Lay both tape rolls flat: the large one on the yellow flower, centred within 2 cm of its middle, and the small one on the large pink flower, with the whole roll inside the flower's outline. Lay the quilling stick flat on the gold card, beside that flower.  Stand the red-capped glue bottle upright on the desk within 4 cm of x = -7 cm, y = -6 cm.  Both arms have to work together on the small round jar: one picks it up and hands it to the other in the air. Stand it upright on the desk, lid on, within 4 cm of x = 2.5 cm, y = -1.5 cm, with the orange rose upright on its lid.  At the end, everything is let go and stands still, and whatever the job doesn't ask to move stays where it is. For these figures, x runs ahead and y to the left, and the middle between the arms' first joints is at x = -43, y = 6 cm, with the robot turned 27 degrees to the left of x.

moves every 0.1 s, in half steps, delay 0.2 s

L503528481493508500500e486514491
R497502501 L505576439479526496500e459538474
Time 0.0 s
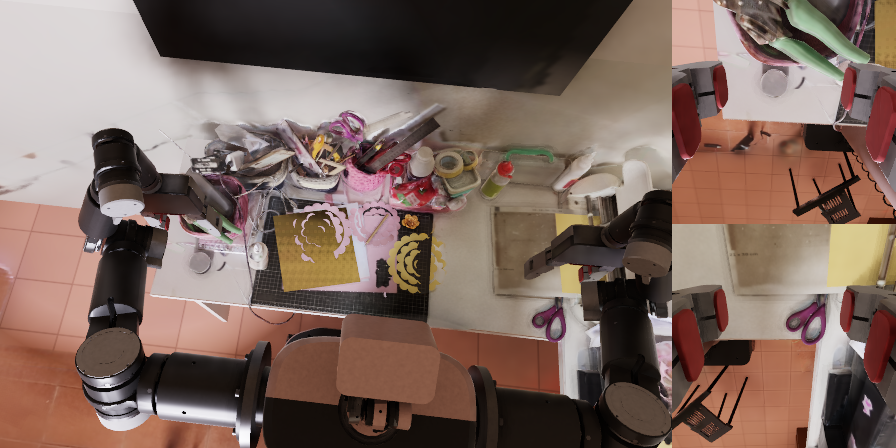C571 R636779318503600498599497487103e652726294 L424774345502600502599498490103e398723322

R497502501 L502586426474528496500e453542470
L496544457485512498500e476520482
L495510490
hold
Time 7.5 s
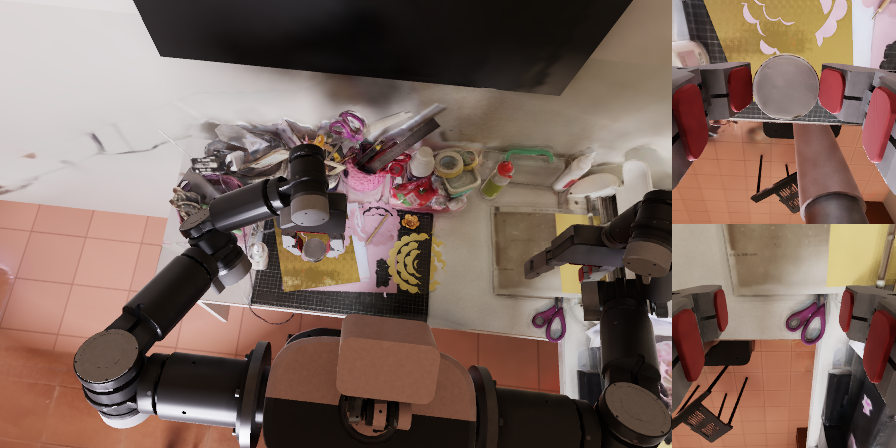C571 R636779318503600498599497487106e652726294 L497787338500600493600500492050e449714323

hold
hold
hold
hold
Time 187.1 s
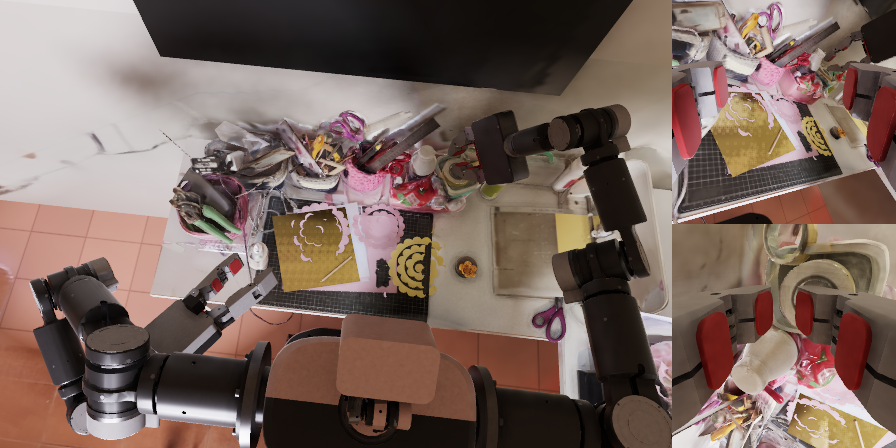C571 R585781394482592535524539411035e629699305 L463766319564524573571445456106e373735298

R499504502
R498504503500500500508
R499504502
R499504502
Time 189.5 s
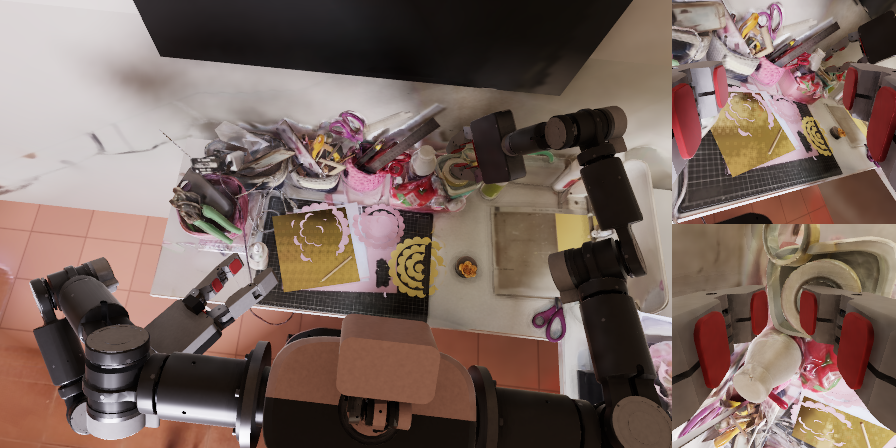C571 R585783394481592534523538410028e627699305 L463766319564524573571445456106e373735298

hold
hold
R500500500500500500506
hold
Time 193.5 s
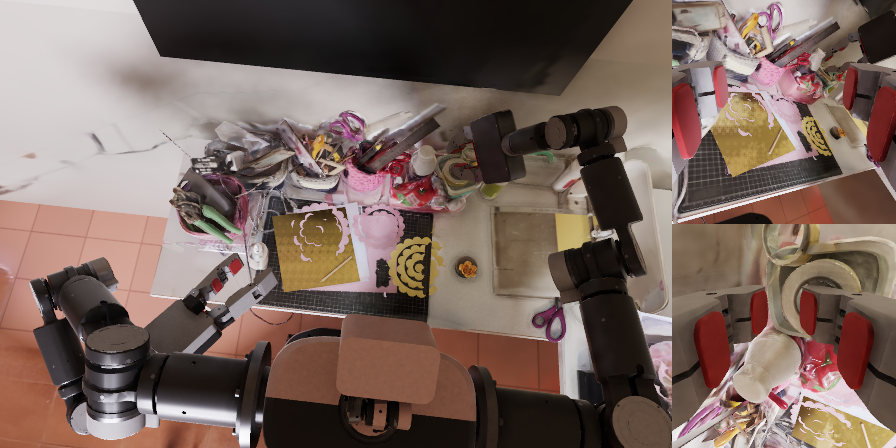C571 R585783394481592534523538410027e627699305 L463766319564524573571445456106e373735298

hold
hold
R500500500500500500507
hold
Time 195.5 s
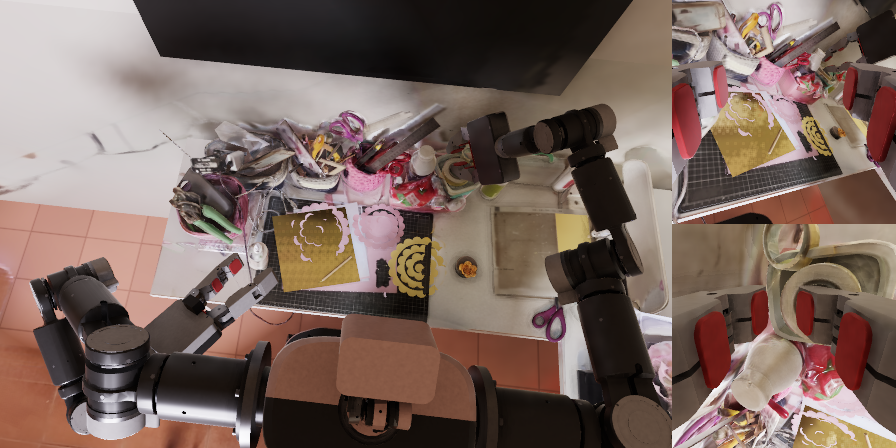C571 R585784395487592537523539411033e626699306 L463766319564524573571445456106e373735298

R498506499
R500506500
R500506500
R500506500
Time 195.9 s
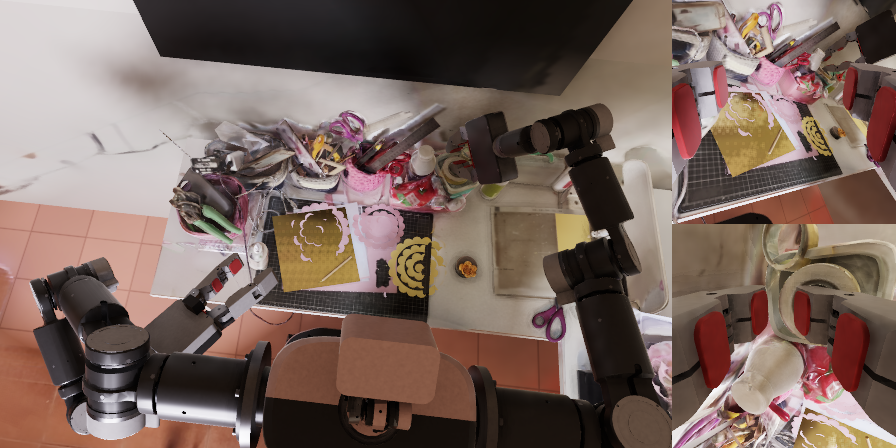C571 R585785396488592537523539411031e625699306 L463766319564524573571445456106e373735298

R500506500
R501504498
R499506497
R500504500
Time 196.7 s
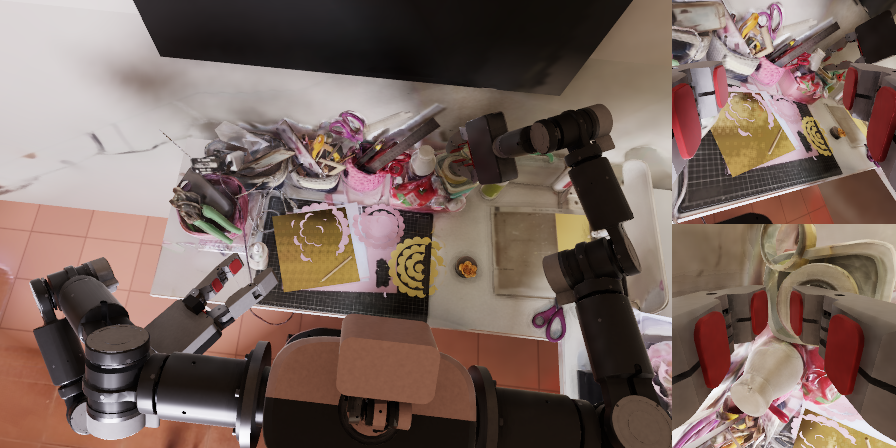C571 R585785396488592537523539411031e625699306 L463766319564524573571445456106e373735298

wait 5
R501494498
R501484498
R501484498
R502486497
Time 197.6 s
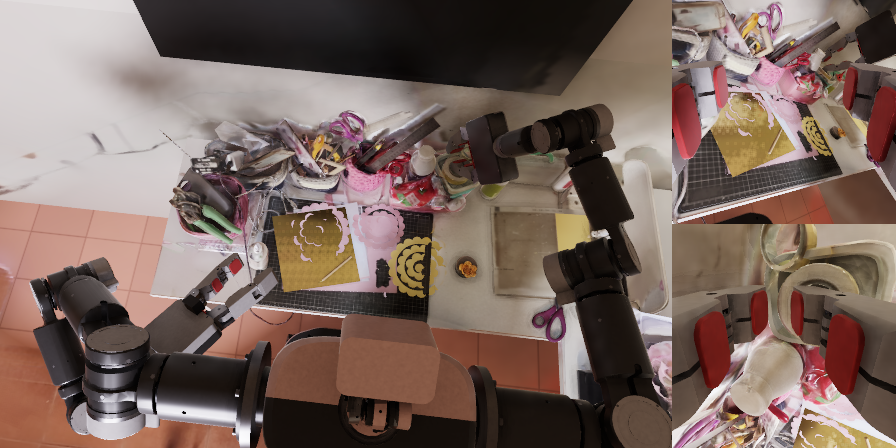C571 R586784395488592536523538410033e625698306 L463766319564524573571445456106e373735298

R502488497
R500486496
R497488498502500501507
R494488501
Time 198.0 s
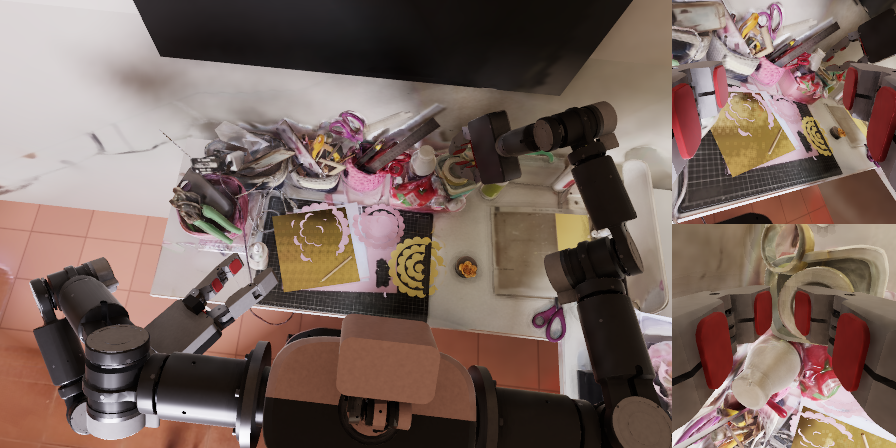C571 R586782394488593536523537410035e625697306 L463766319564524573571445456106e373735298

R497494501
R497498501500500500506
hold
hold
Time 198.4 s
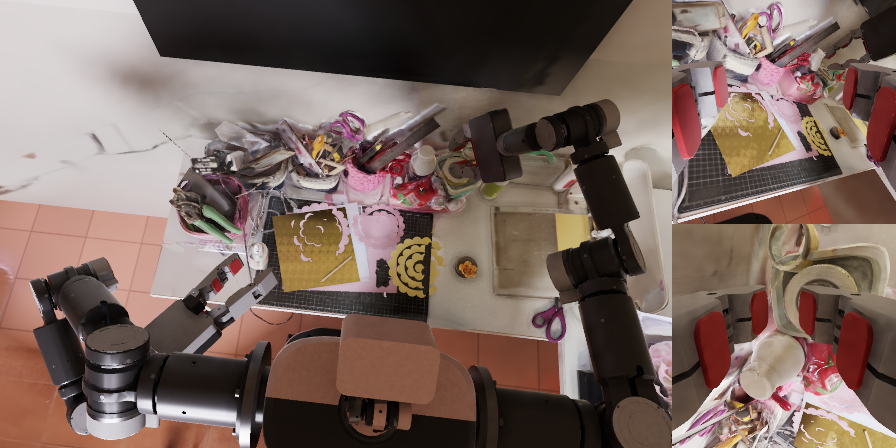C571 R586780394488592537523538411027e626697306 L463766319564524573571445456106e373735298

hold
hold
R500500500500500500505
hold
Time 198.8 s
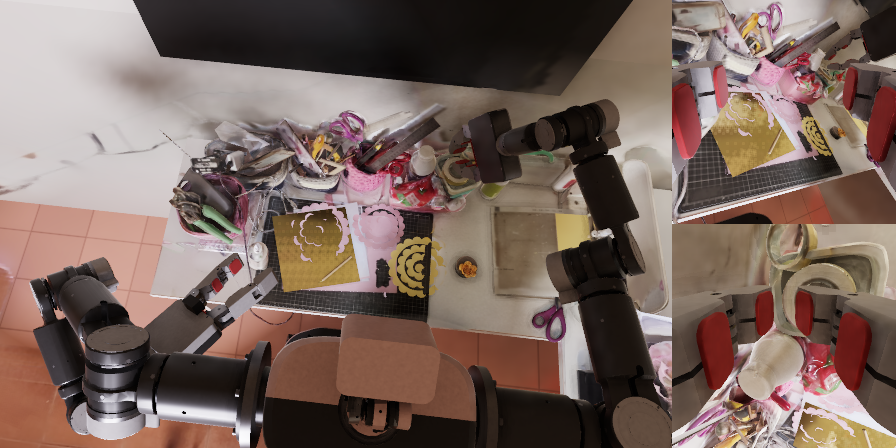C571 R586780394488592536523538411033e625697306 L463766319564524573571445456106e373735298

hold
R500500500500500500505
hold
hold
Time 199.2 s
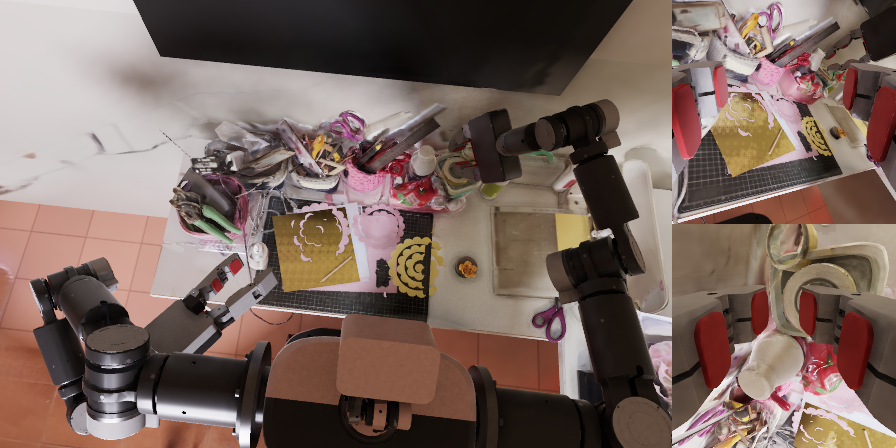C571 R586780394488592536523538411033e625697306 L463766319564524573571445456106e373735298

R500500500500500500507
hold
hold
R502500501500500500508
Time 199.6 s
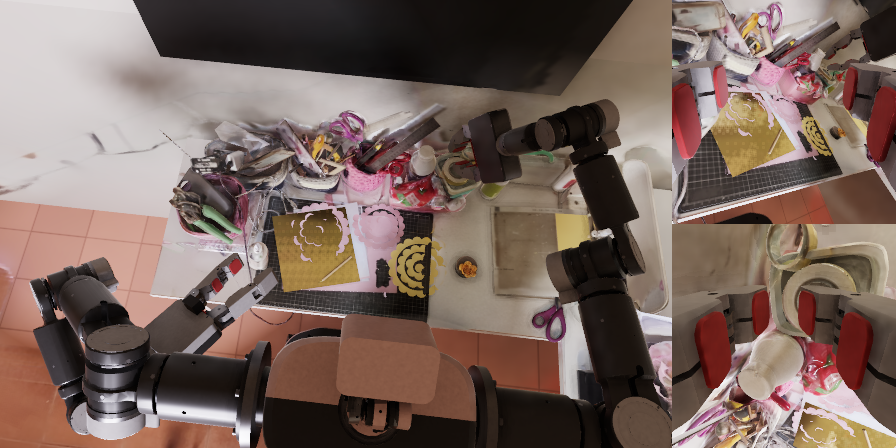C571 R586780394488592536523538411024e625697306 L463766319564524573571445456106e373735298

hold
hold
R500500500500500500508
hold
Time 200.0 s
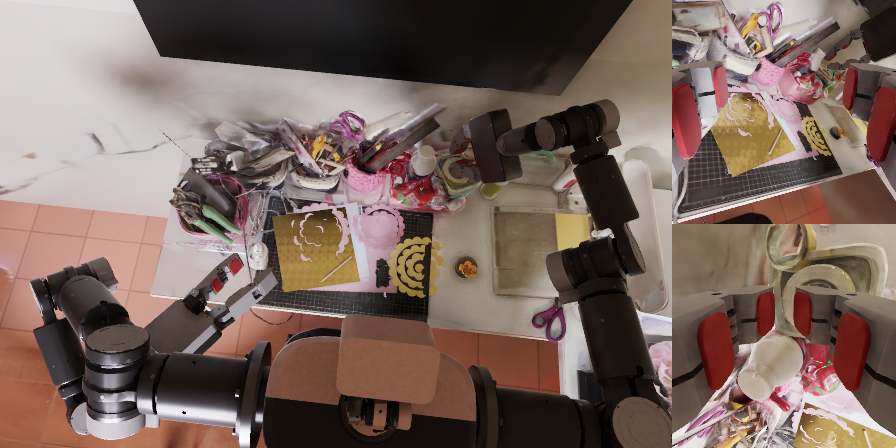C571 R586780394488592536523538410034e625697306 L463766319564524573571445456106e373735298

hold
R500500500500500500508
hold
hold
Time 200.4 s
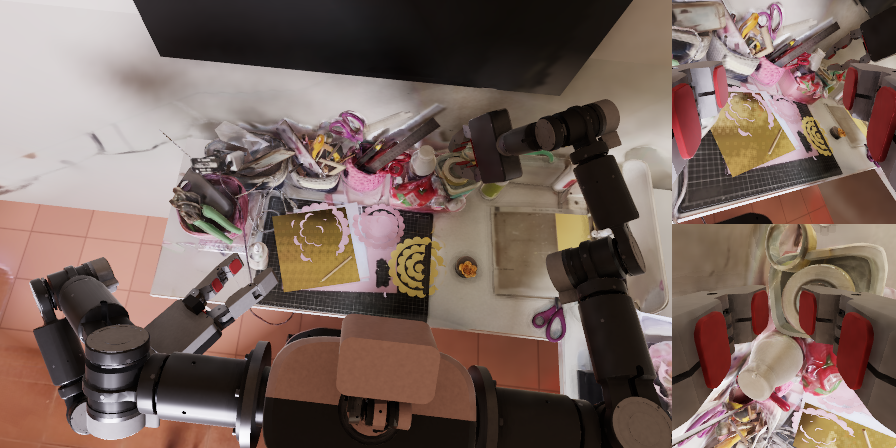C571 R586780394488592536523538410029e625697306 L463766319564524573571445456106e373735298

R500500500500500500506
hold
hold
hold
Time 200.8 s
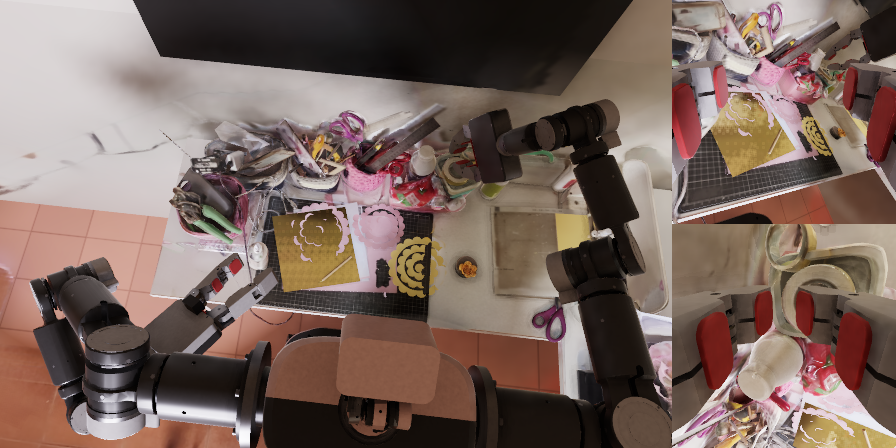C571 R586780394488592536523538410031e625697306 L463766319564524573571445456106e373735298

hold
R500500500501500498505
hold
hold
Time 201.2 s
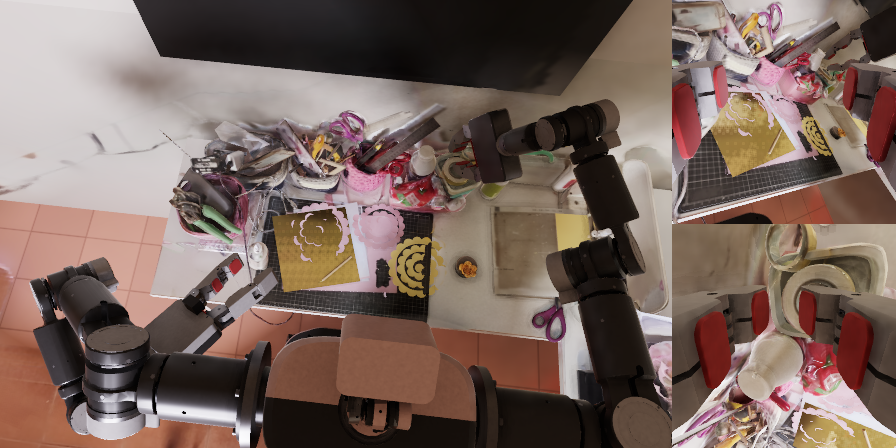C571 R586780394488592537523538411034e625697306 L463766319564524573571445456106e373735298

R500500500500502500506
hold
hold
R500500500500500500507
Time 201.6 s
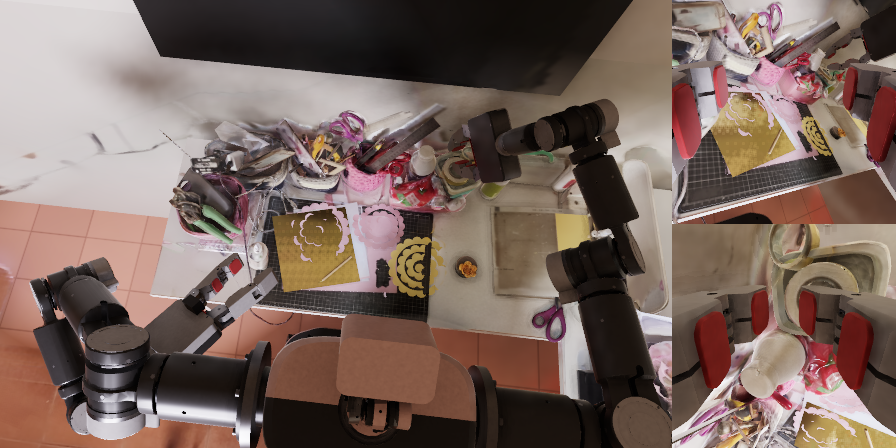C571 R585780395488592537523539411024e625697306 L463766319564524573571445456106e373735298

hold
hold
R500500500500500500507
hold
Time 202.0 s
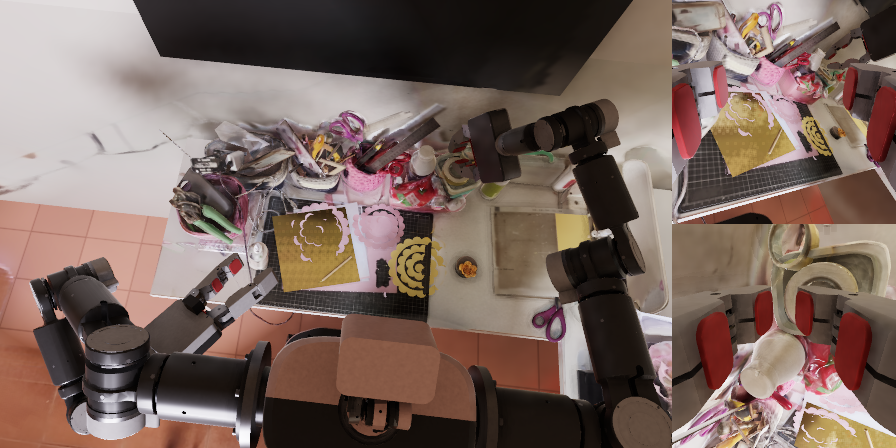C571 R585780395488592537523539411034e625697306 L463766319564524573571445456106e373735298

hold
R500500500500500500505
hold
hold
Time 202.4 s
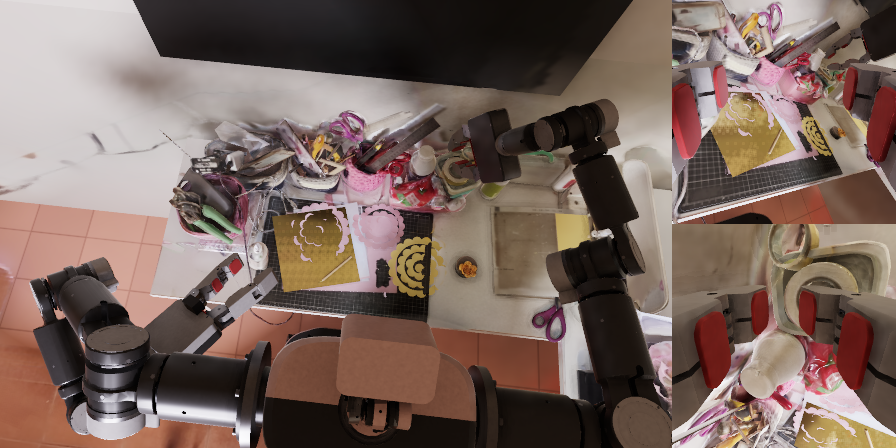C571 R585780395488592537523539411028e625697306 L463766319564524573571445456106e373735298

hold
hold
hold
hold
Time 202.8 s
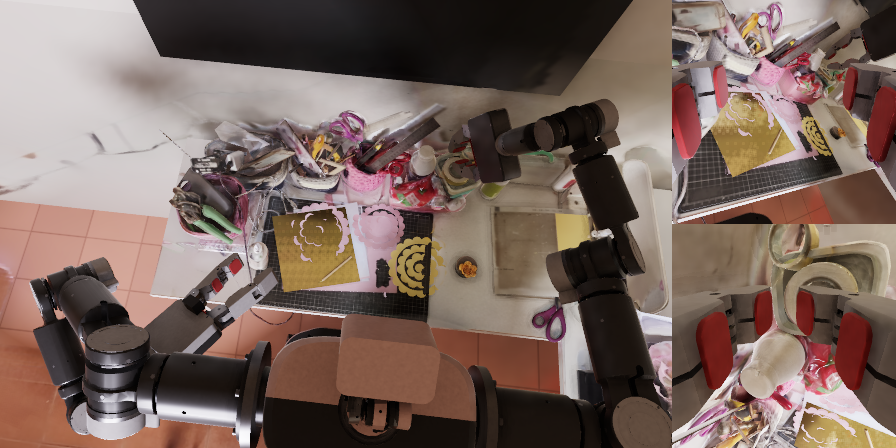C571 R585780395488592537523539411031e625697306 L463766319564524573571445456106e373735298

hold
hold
hold
hold
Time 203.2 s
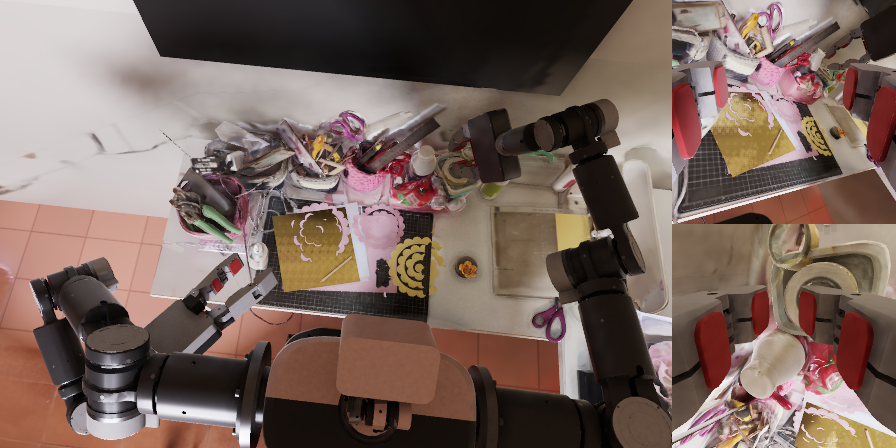C571 R585780395488592537523539411034e625697306 L463766319564524573571445456106e373735298

R500500500500500500505
hold
hold
R500500500500500500505
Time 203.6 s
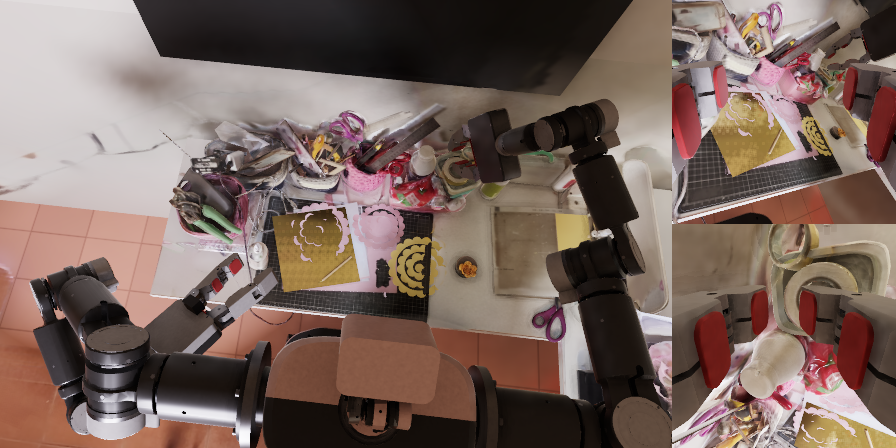C571 R585780395488592537523539411025e625697306 L463766319564524573571445456106e373735298

hold
hold
R500500500500500500507
hold
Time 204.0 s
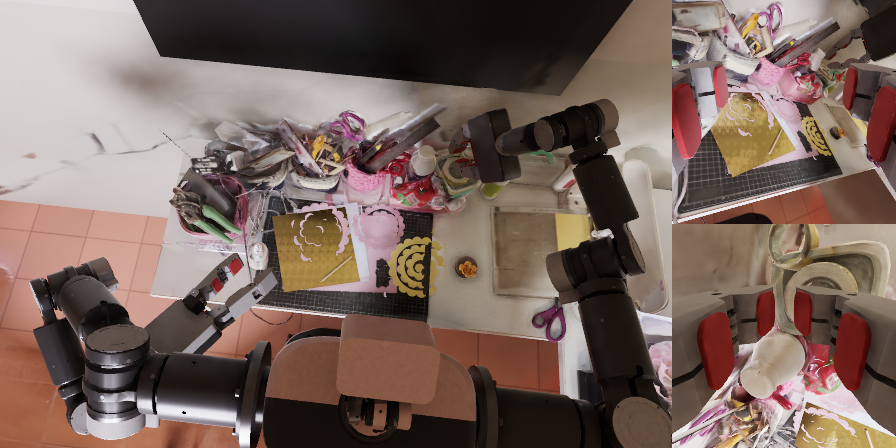C571 R585780395488592537523539411034e625697306 L463766319564524573571445456106e373735298

hold
R500500500500500500508
hold
hold
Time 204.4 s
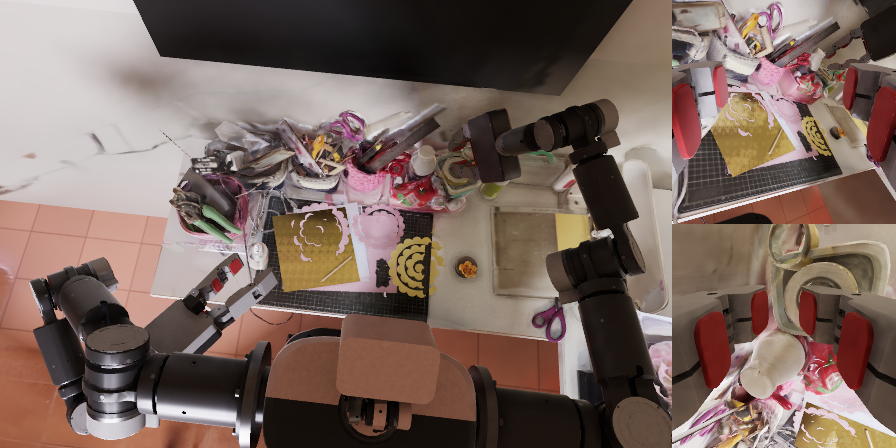C571 R585780395488592537523539411030e625697306 L463766319564524573571445456106e373735298

R500500500500500500507
hold
hold
R500500500500500500506
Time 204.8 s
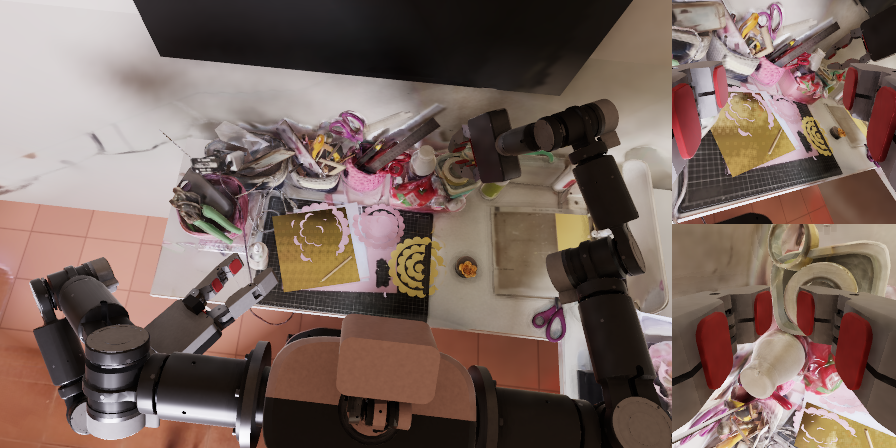C571 R585780395488592537523539411029e625697306 L463766319564524573571445456106e373735298

hold
hold
hold
hold
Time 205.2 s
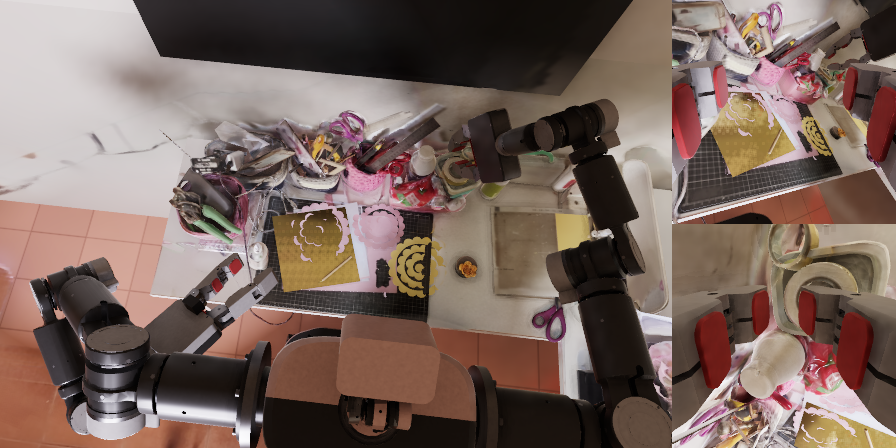C571 R585780395488592537523539411034e625697306 L463766319564524573571445456106e373735298

R500500500500500500506
hold
hold
R500500500500500500507
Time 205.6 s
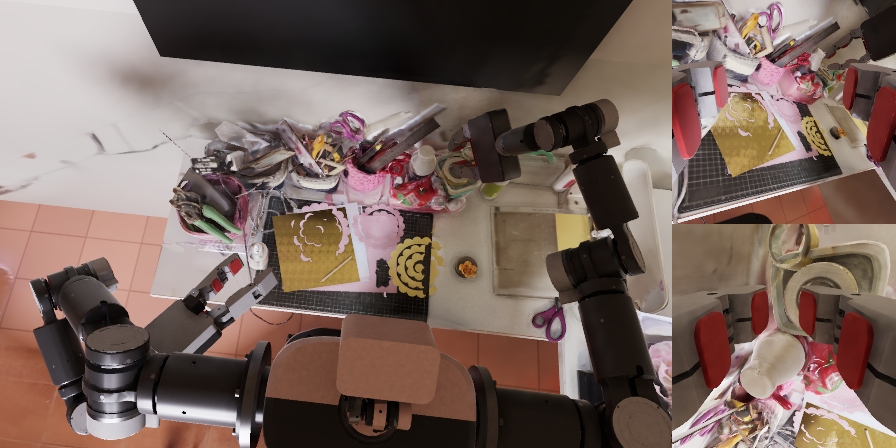C571 R585780394488592537523539411025e625697306 L463766319564524573571445456106e373735298

hold
hold
R500500500500500500507
hold
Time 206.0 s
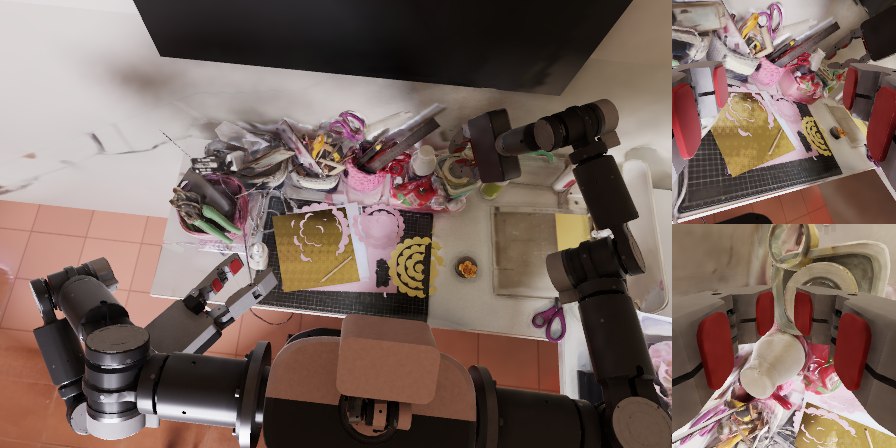C571 R585780394488592537523539411034e625697306 L463766319564524573571445456106e373735298

hold
R500500500500500500508
hold
hold
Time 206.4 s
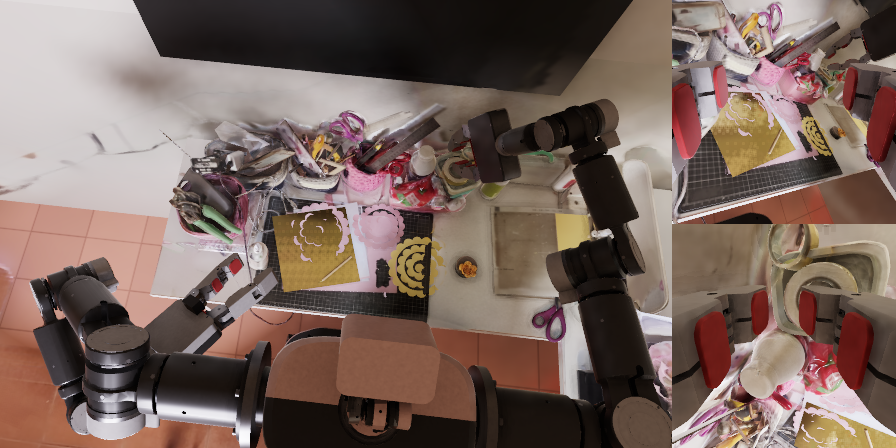C571 R585780394488592537523539411029e625697306 L463766319564524573571445456106e373735298

R500500500500500500506
hold
hold
hold
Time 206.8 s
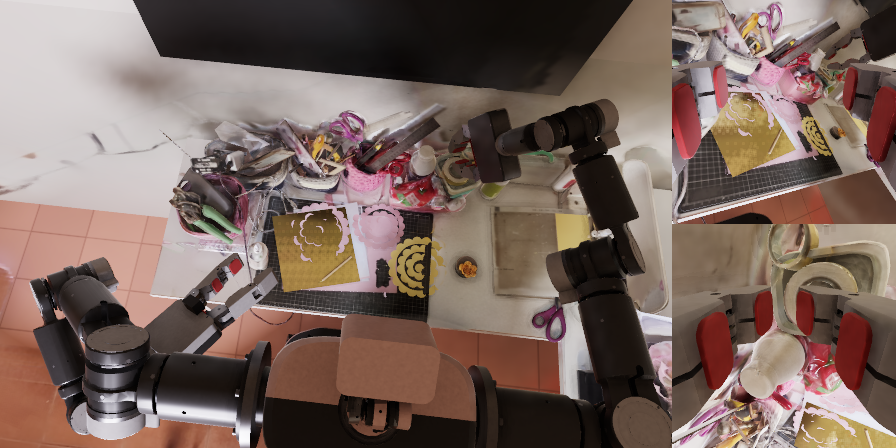C571 R585780394488592537523539411031e625697306 L463766319564524573571445456106e373735298

hold
R500500500500500500506
hold
hold
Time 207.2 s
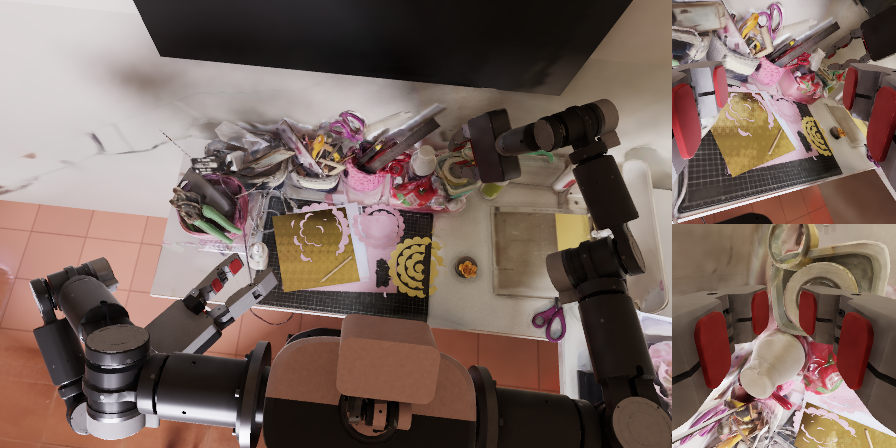C571 R585780394488592537523539411034e625697306 L463766319564524573571445456106e373735298

R500500500500500500507
hold
hold
R500500500500500500507
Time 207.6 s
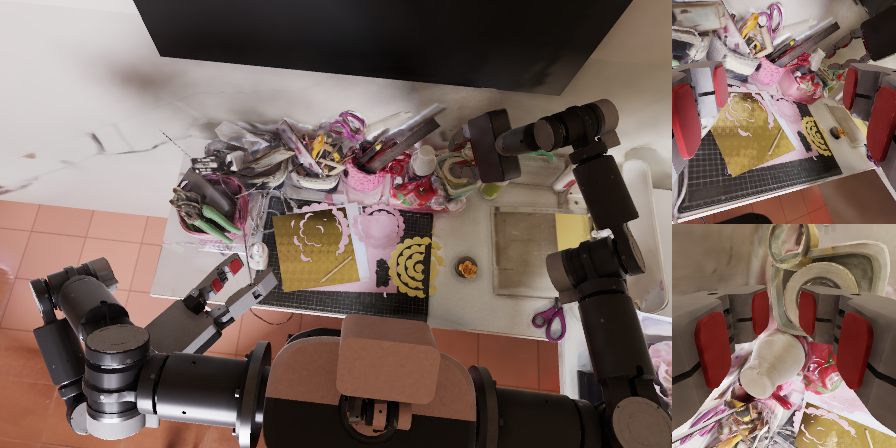C571 R585780394488592537523539411025e625697306 L463766319564524573571445456106e373735298

hold
hold
R500500500500500500508
hold
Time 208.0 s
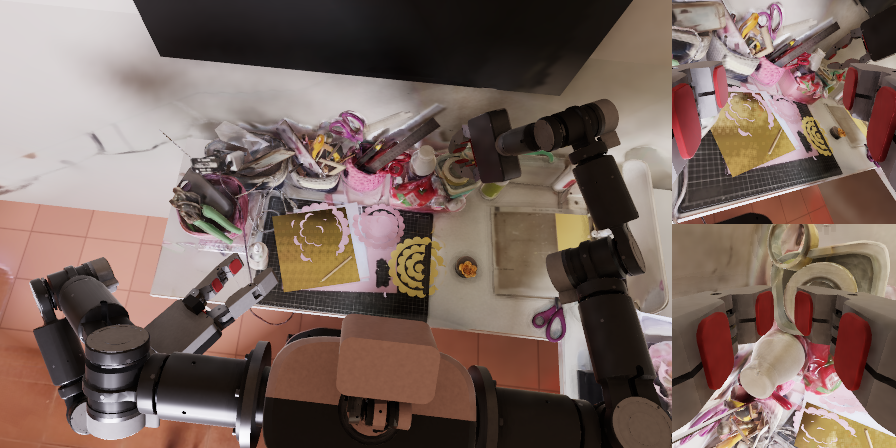C571 R585780394488592537523539411034e625697306 L463766319564524573571445456106e373735298

hold
R500500500500500500508
hold
hold
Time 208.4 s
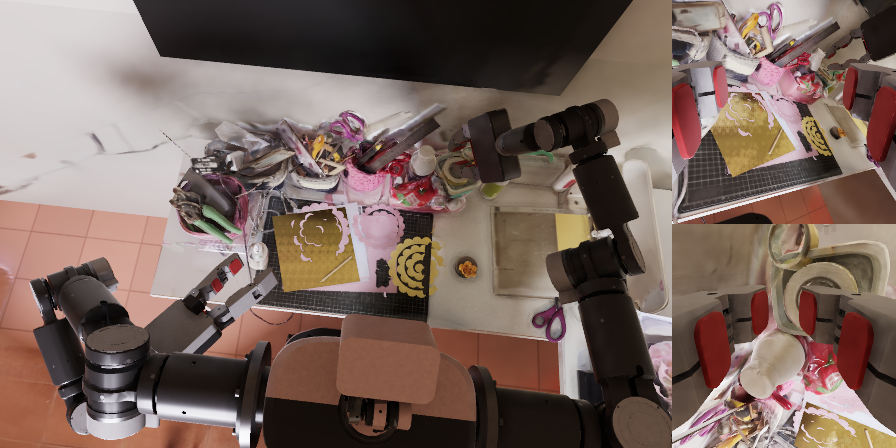C571 R585780394488592537523539411029e625697306 L463766319564524573571445456106e373735298

R500500500500500500507
hold
hold
hold
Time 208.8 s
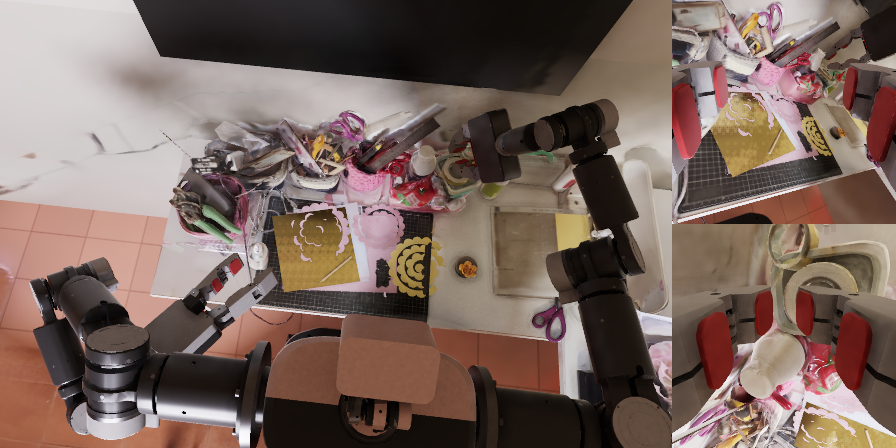C571 R585780394488592537523539411032e625697306 L463766319564524573571445456106e373735298

hold
R500500500500500500505
hold
hold
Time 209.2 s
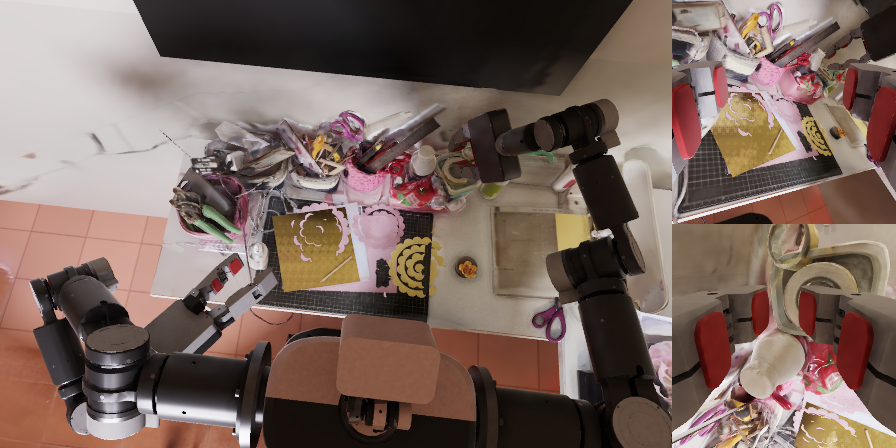C571 R585780394488592537523539411034e625697306 L463766319564524573571445456106e373735298

R500500500500500500506
hold
R501498498503492495500
R502496497505486492509
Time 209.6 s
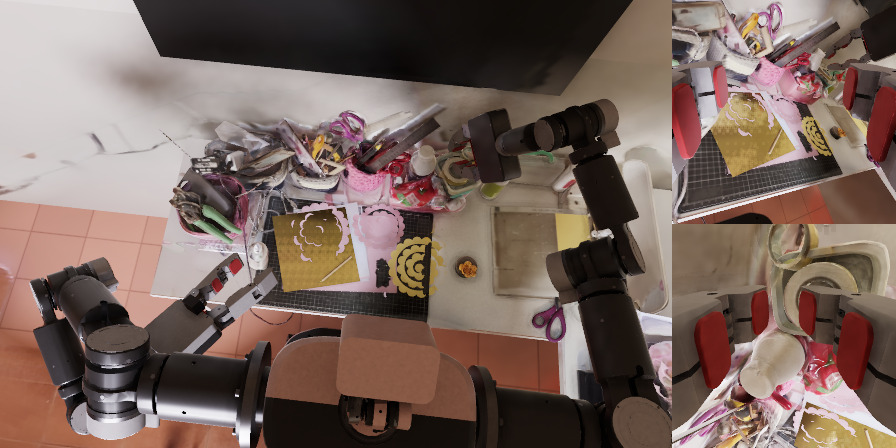C571 R585780394488592537523539411025e626697306 L463766319564524573571445456106e373735298

R503494495509480486506
R503492492513476482500
R503492492515472481506
R504492493515472481505
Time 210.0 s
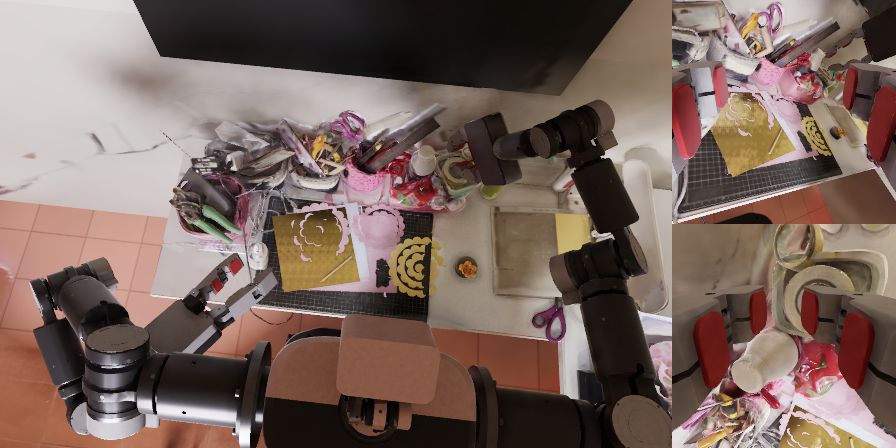C571 R585778393491591542539542418037e629700305 L463766319564524573571445456106e373735298

R504492493515472481500
R504492490513472480507
R504492490515472481512
R503492492515472481500
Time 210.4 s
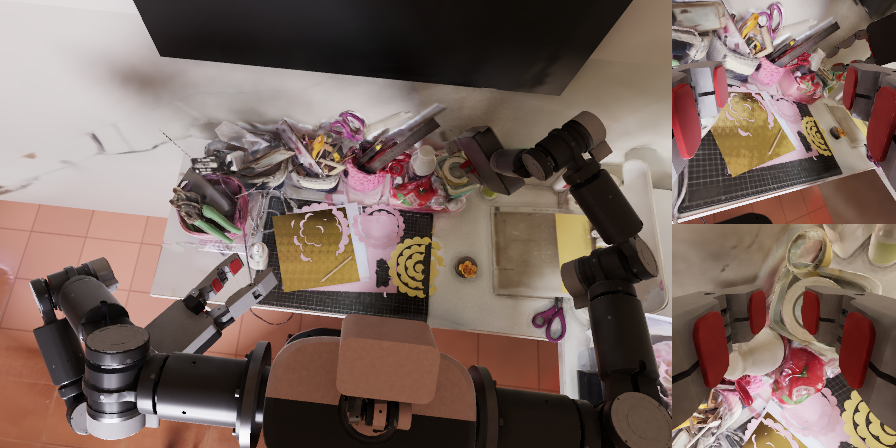C571 R586776392495587549561542432045e635704305 L463766319564524573571445456106e373735298

R505496492515472481507e520530494
R504496490515472481507e521536492
R502498489515472481509
R505500489515472481514
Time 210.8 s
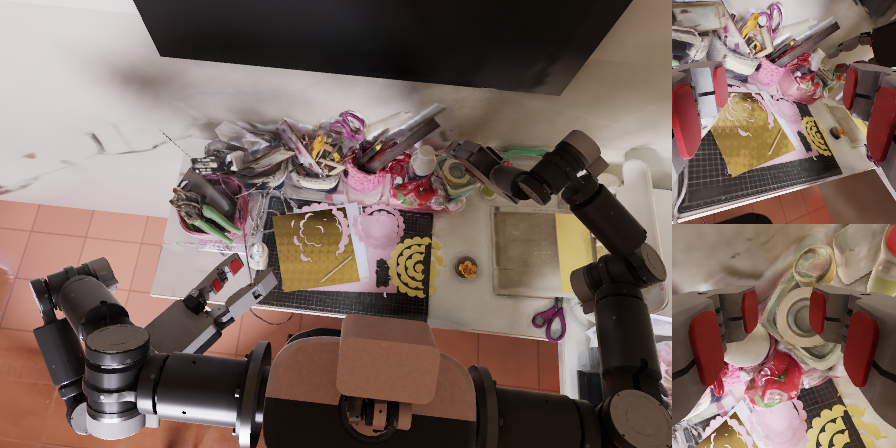C571 R586775390495582558579538452048e640708303 L463766319564524573571445456106e373735298

R507502488513472480511
R505504489513472480509e525530487
R503504495509484489500e513534491
R502506494508484491509
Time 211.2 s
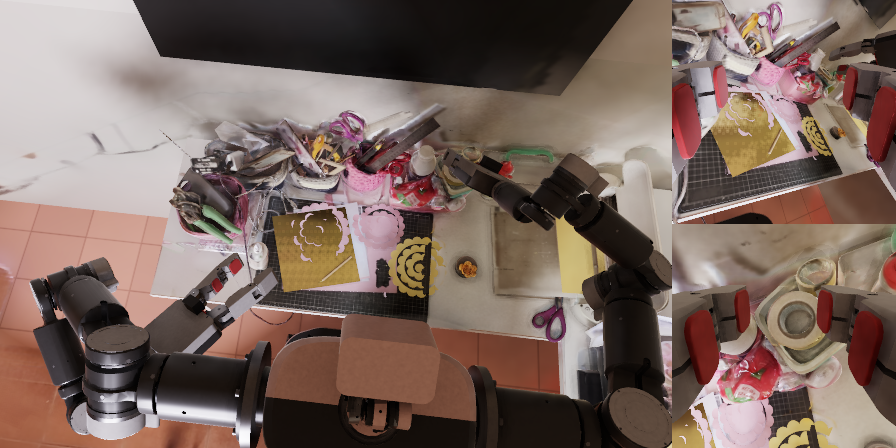C571 R587775388495576565592529474070e646712301 L463766319564524573571445456106e373735298

R503504492511476483508
R504506493507484488500
R502506497508486491506e512526489
R501506498510480488506e517532485
